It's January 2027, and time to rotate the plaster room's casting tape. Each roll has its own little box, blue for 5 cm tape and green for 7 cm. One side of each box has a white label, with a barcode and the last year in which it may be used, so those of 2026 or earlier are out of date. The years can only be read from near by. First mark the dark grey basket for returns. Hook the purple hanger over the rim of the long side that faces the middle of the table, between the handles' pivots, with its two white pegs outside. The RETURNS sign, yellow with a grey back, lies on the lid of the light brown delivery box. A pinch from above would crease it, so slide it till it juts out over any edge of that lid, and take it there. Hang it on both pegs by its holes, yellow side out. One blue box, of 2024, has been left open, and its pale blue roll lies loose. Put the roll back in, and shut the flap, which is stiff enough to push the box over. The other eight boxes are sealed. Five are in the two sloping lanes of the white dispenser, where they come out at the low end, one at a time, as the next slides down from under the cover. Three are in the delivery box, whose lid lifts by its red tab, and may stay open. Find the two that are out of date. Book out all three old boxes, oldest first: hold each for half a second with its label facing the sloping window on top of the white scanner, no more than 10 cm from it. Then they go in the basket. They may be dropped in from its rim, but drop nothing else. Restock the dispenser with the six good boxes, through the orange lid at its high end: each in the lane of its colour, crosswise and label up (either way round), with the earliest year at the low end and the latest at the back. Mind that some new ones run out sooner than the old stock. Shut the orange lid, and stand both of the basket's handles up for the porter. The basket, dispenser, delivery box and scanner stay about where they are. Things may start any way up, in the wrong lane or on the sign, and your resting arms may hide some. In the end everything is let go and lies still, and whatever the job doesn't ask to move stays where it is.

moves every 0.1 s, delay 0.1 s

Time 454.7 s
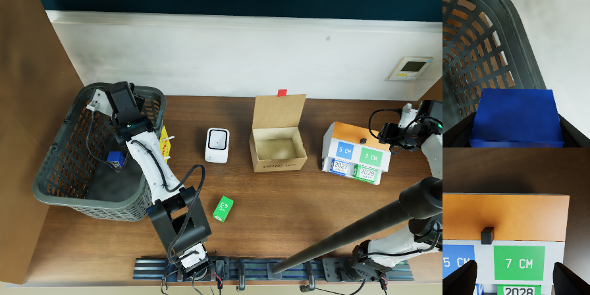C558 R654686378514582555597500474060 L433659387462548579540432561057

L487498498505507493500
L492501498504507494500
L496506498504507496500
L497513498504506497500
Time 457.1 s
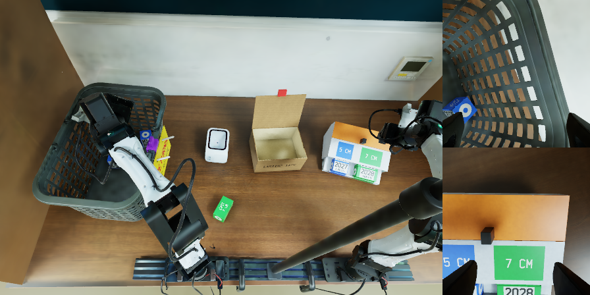C558 R654686378514582555597500474060 L428662381476552582535426557080

L499486499
L499494500
L499495500
L499495500
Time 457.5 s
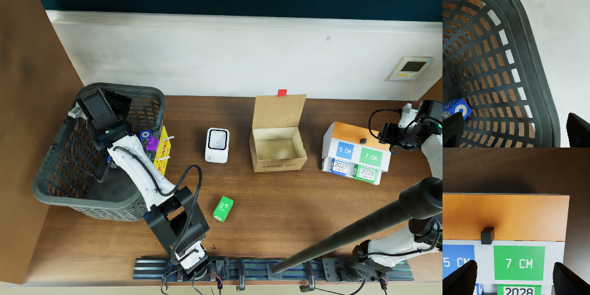C558 R654686378514582555597500474060 L428658380476551583536426556080

L499495500
L499495501
L499497501
hold
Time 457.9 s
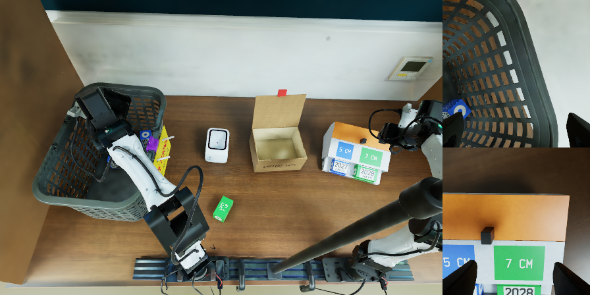C558 R654686378514582555597500474060 L428656380476550583536425556080

hold
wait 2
L508497503498501499500
L517492506497503500500
L528486508496504501500
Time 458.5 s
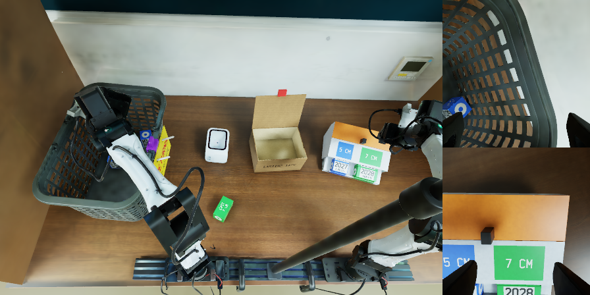C558 R654686378514582555597500474060 L428656380476552582536426557080

L537485509494504501500
L529489506495502502500
L528488502495501504505
L532489497493500503505
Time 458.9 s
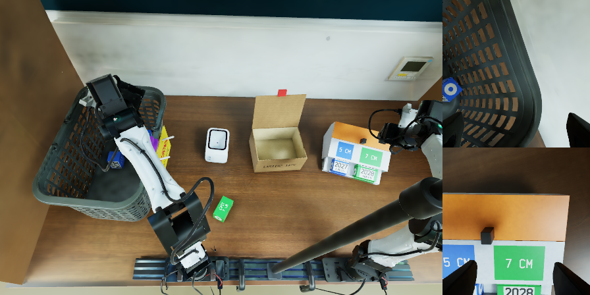C558 R654686378514582555597500474060 L438652382483556581538428558080

L535486497494501503500
L535485493495500505500
L535489488494498504500
L538493486492498504500
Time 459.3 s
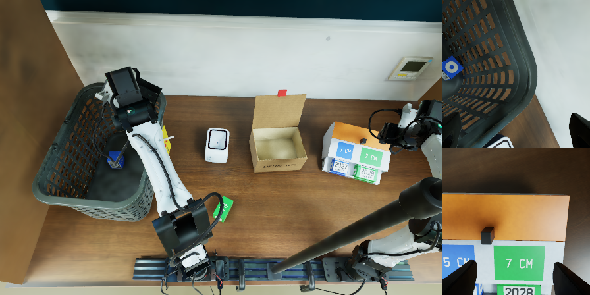C558 R654686378514582555597500474060 L452650380486564575543436563085

L525494490495496503500
L523497488495495504507
L526503483493495504507
L533505479492496504500
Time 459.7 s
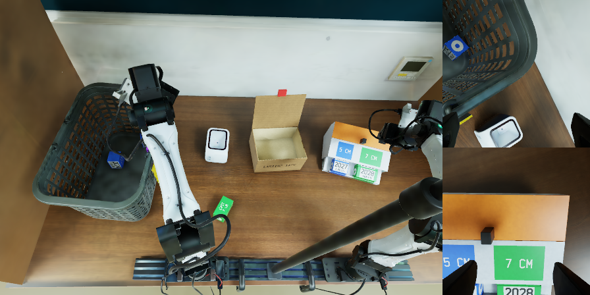C558 R654686378514582555597500474060 L463650376485570569546443568090

L522503483495495503500
L519509481493494504500
L521518478491494504500
L527524475489495505500
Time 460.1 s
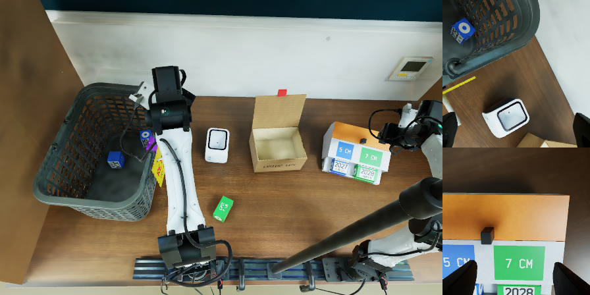C558 R654686378514582555597500474060 L472649370483573566548448570091

L518521479491494504500
L515523479492493505506
L516528477491493507506
L521533473489494507500
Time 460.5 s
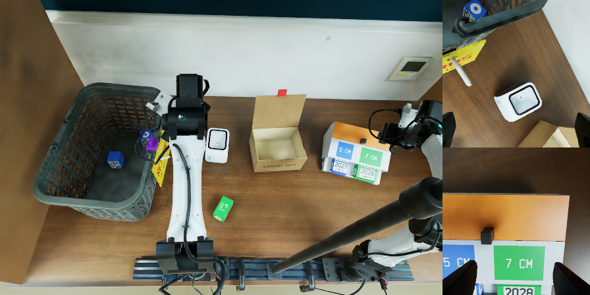C558 R654686378514582555597500474060 L482654363481579558550457575095

L513526479492493507500
L510527481494493507500
L512531479494493508500
L516536476492494509500
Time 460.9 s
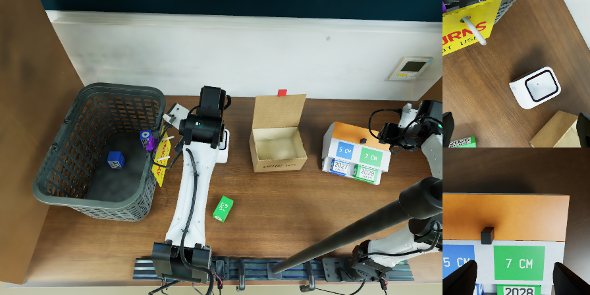C558 R654686378514582555597500474060 L488660357477582552552465578096

L510529482494493508500
L508530484496493508500
L510534483496494508500
L514539481495495509500
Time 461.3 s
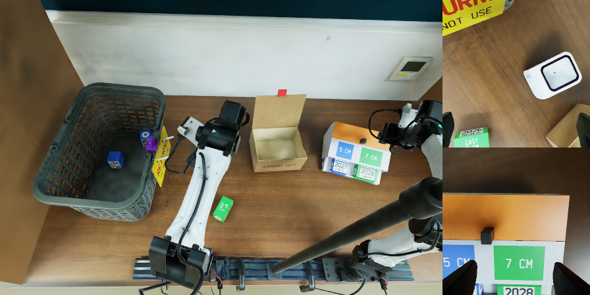C558 R654686378514582555597500474060 L496670350472584546554475580096

L509530486497494507500
L508531487498494507500
L509536486497495508500
L513543484496496508500
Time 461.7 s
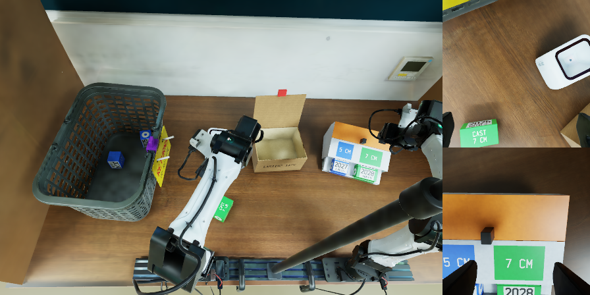C558 R654686378514582555597500474060 L501679345468585541554481582096

L509534489498495507500
L508535489498495506500
L509538488498495506500
L511545484497496507500
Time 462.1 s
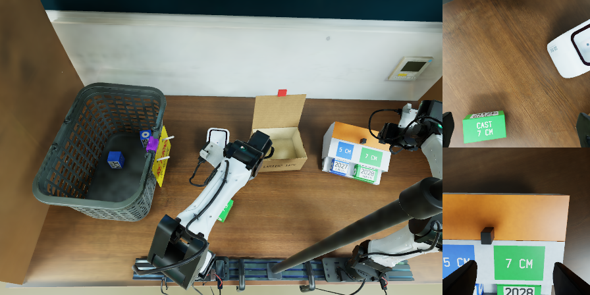C558 R654686378514582555597500474060 L507688341466586538554485583096

L507537487497496507500
L505536485498495506500
L506538484498495506500
L508544480496495506500
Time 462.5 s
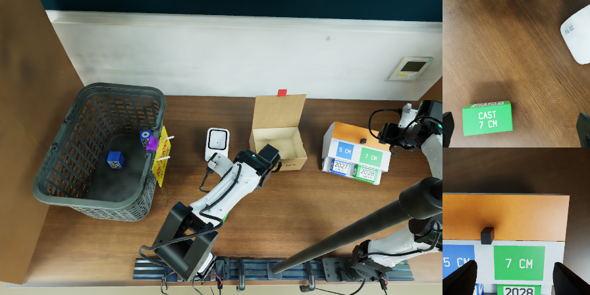C558 R654686378514582555597500474060 L511697338464587534554489584096

L504536484497495506500
L503534483497495505500
L502532483497495504500
L502533481496496504500
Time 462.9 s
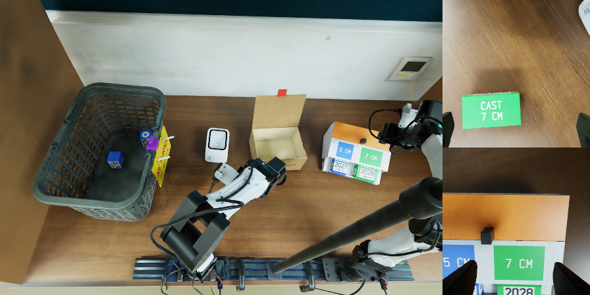C558 R654686378514582555597500474060 L515708334460587530552494585096

L501530482497496504500
L499526484497496503500
L497523485497497503500
L496520486497497504500
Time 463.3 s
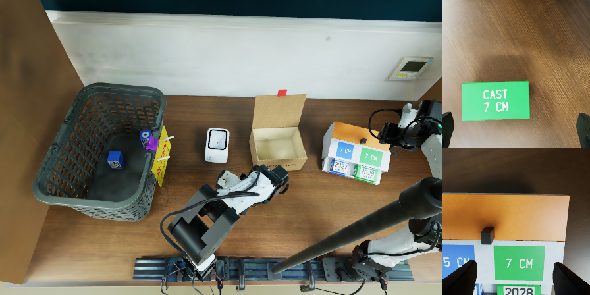C558 R654686378514582555597500474060 L517714330459587527549497587096

L496519486497498504500
L496519487498498504500
L495518486498498504500
L495518486497498505500
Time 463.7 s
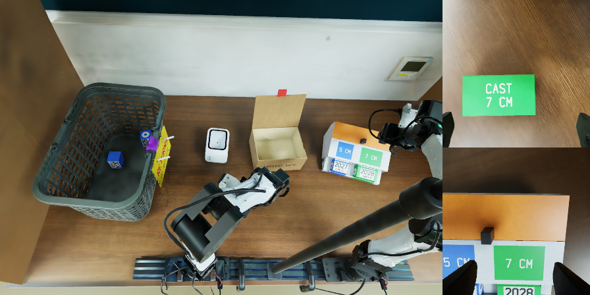C558 R654686378514582555597500474060 L518717329459588525548498588096

L494516488498498504500
L494514489498499504500
L493512490499499504500
L493511491499499504500
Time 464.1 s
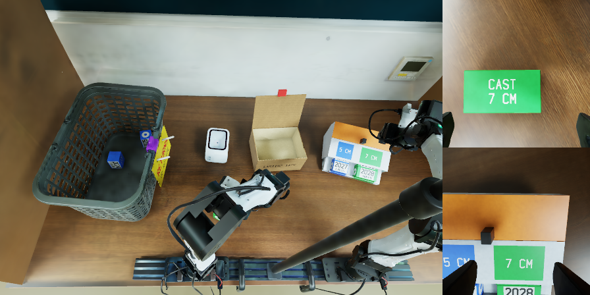C558 R654686378514582555597500474060 L518719328459588523547499588096

L492510491499499504500
L493510491499499505500
L494508494499500504500
L496504498
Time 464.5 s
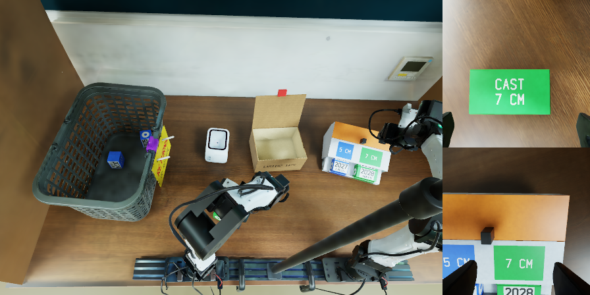C558 R654686378514582555597500474060 L517721326457587522547501588096

L497501500
L498500501
L499499501
hold
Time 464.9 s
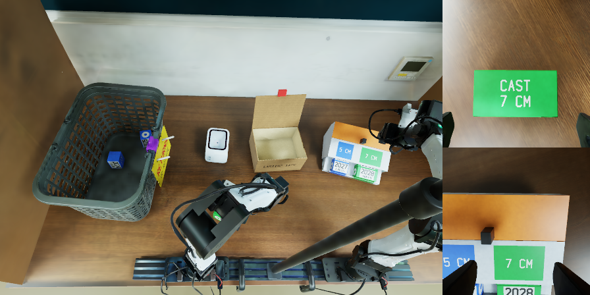C558 R654686378514582555597500474060 L517722325456587522547502588096

hold
hold
hold
hold
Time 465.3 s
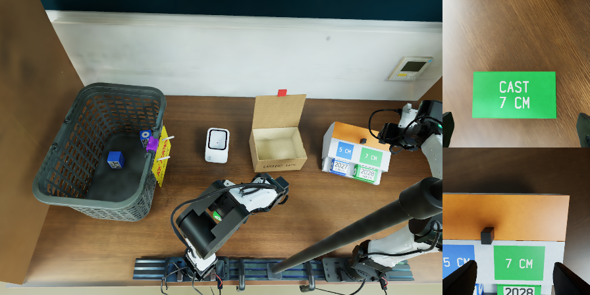C558 R654686378514582555597500474060 L517722325455587522547501588096

L497506502
L493511503500499500500
L489515502
L487516502
L486516503
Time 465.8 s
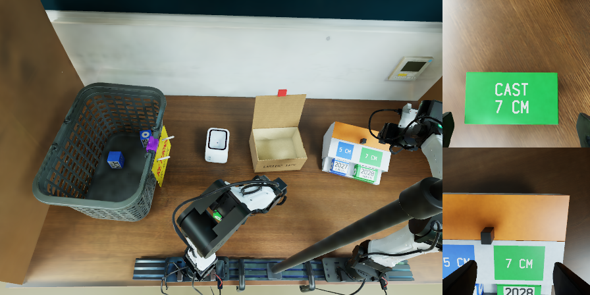C558 R654686378514582555597500474060 L516725326456587524546499589096

L486516504
L486516504497501502500
L486517504497501502500
L489511502498502502500
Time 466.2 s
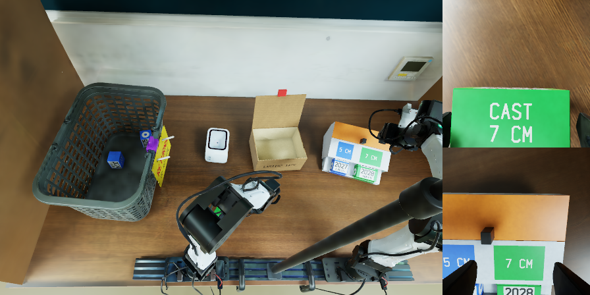C558 R654686378514582555597500474060 L513730327456587523545499589096

L492505500498502502500
L495500501498501501495
L496500502499501501495
L496500502499501501490
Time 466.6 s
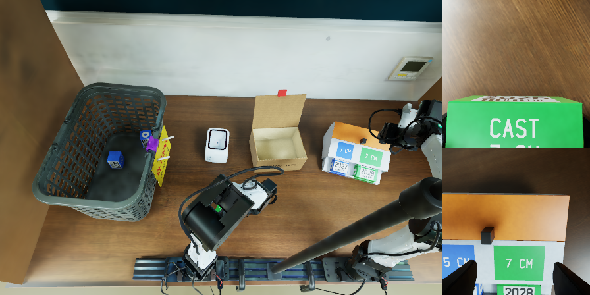C558 R654686378514582555597500474060 L512733328456587523546500589094

L497500501499500500490
L497500501499500500490
L498500500499500500490
L499500500499500500490
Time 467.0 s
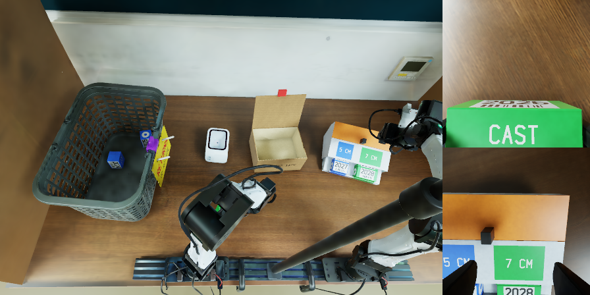C558 R654686378514582555597500474060 L511733328455587523546501589081

L500500500500500500490
L501500500500500500495
L500500500500500500495
L500490500500500500495
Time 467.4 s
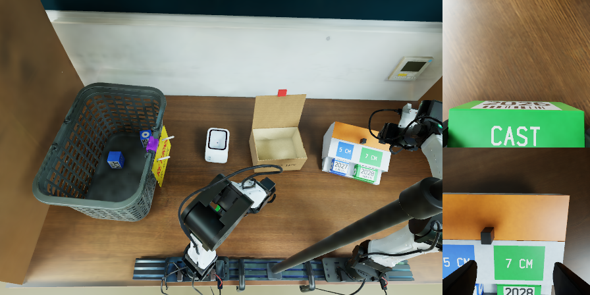C558 R654686378514582555597500474060 L511733328455587522547501589077

L500480500500500500505
L502471502
L508463509504500496500
L512471512505500495500
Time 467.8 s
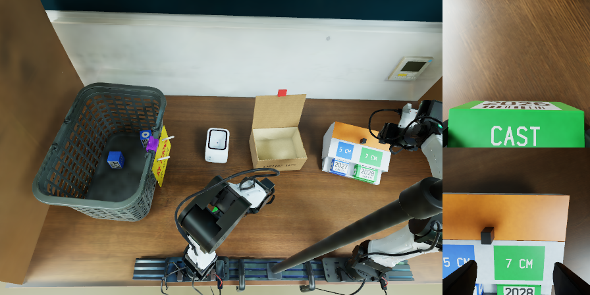C558 R654686378514582555597500474060 L508729326452585519547507588077

L510482510505500495500
L508490507504500496500
L507491506503500497500
L507491506503499497500
